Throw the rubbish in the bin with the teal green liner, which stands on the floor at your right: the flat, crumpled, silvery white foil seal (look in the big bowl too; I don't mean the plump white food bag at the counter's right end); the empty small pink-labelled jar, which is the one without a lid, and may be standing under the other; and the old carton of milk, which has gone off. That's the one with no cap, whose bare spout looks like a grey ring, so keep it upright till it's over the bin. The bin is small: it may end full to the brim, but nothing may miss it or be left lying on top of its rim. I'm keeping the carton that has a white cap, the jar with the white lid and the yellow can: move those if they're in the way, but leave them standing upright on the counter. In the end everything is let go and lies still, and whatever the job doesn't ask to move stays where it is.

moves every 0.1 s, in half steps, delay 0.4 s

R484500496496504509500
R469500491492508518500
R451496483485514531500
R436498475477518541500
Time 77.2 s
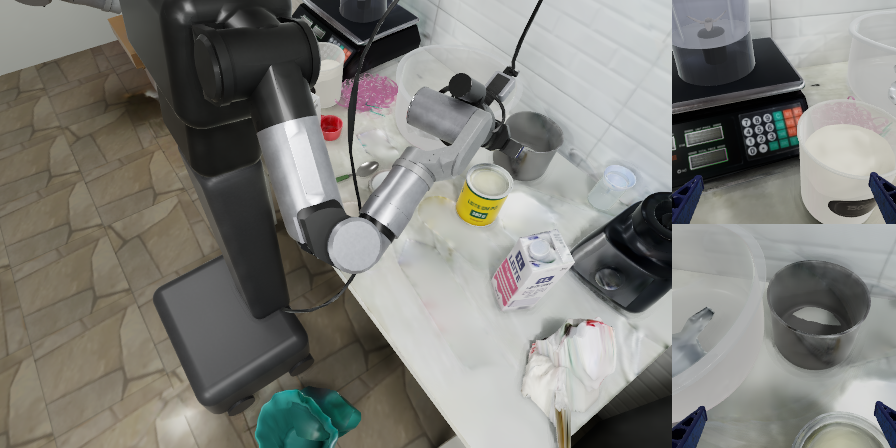C555 R583658423556557560573501431104e501631338 L457657530593524529530499405103e347598481

R433496471470518545500
R430500468465518548500
R421496464467524548500
R412492460468530547500e565430521
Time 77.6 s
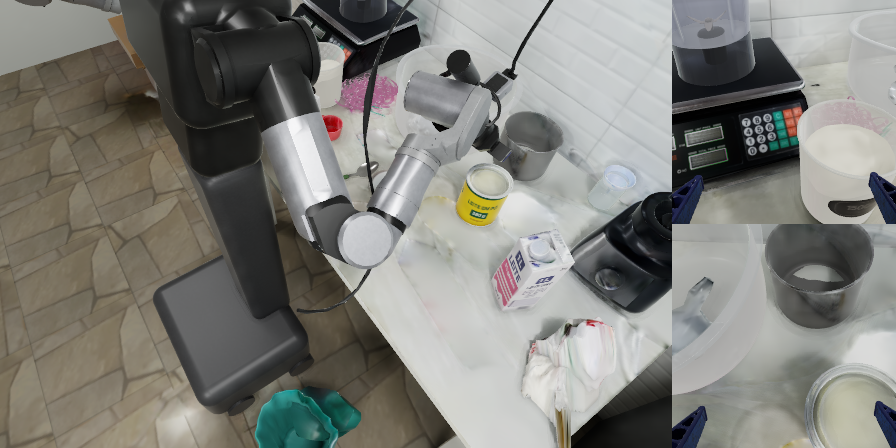C555 R573659419546575547563510423104e508626339 L457657530593524529530499405103e347598481

R395482460472538538500e546424501
R386478454474546527500
R392484465482540519500
R410492471487534514500e507452486
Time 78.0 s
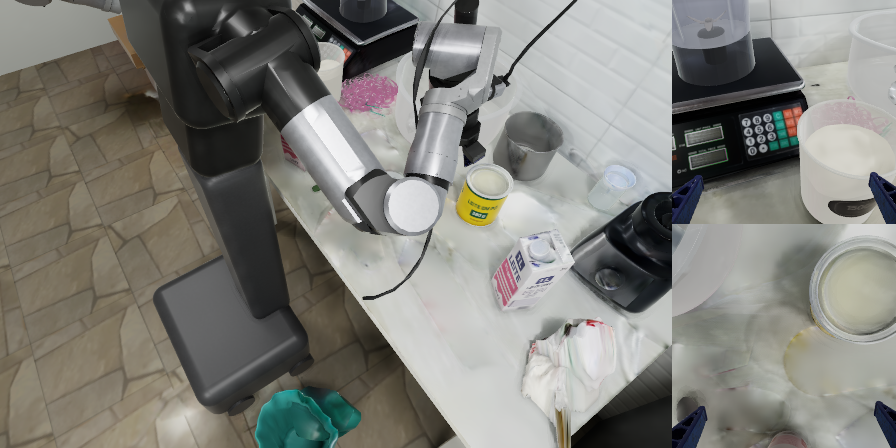C555 R555659411519596521543511411104e522616344 L457657530593524529530499405103e347598481

R442506482490524509500e503462487
R468518489493514506500
R486512495499506504500
R496504499e499490494
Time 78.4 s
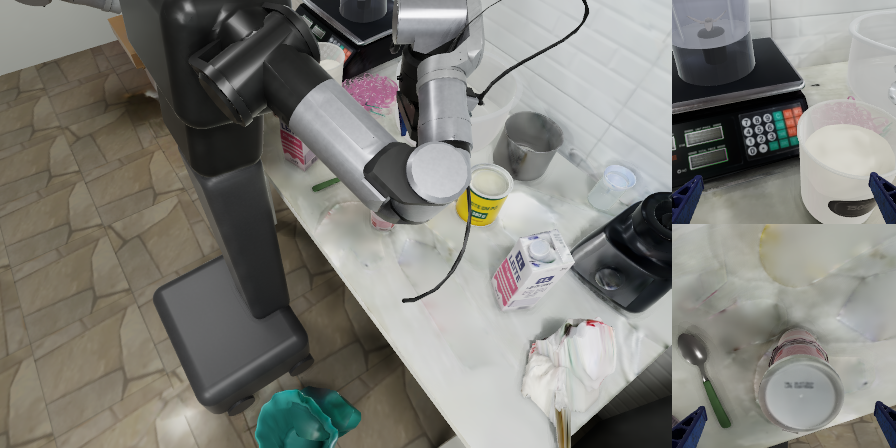C555 R533656403506600503511502401104e527605343 L457657530593524529530499405103e347598481

Re501488498
hold
hold
hold
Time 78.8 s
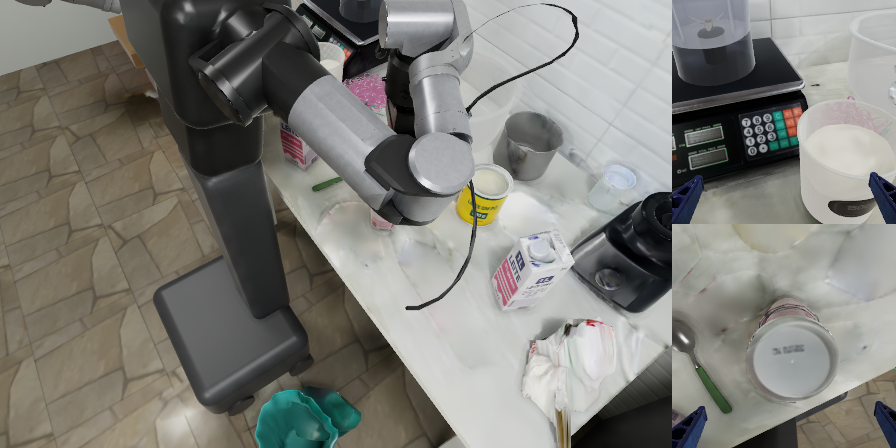C555 R529658402503600500505500400104e527601341 L457657530593524529530499405103e347598481

R495518497
R490538494
R490566492e488496484
R495584495e489496488
R498586490
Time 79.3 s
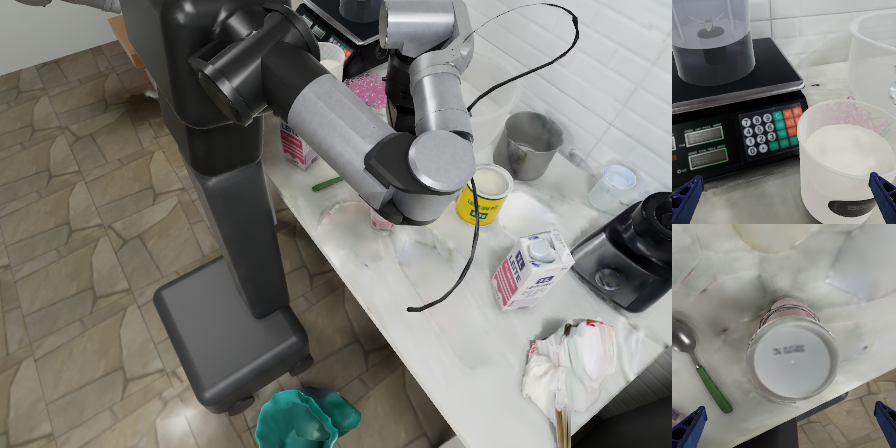C555 R529659402504600500505500400104e527601340 L457657530593524529530499405103e347598481

R496582493
R495562497
R495544497
R500520500498500500460e503498503
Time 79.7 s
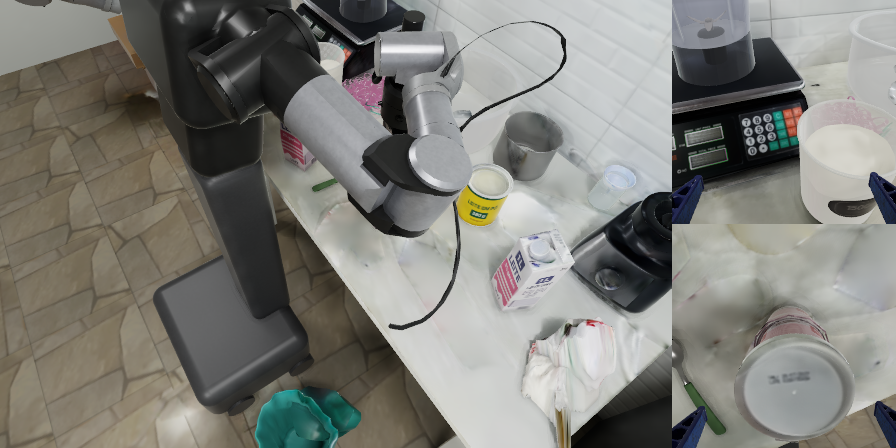C555 R529674401504600501505500400104e524602338 L457657530593524529530499405103e347598481

R500508498498500500460e506490500
R502500500500500500460
R501500498500502500460
R501500498500502500460
